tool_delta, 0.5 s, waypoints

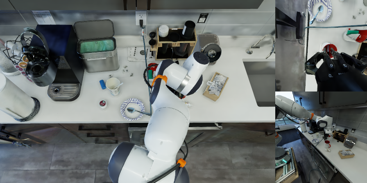R 197 893 447, -15 99 5, -11 -7 99, 26. Camera 1061, 0 89 45, 100 0 0

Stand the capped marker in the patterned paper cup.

R460530488509484482500
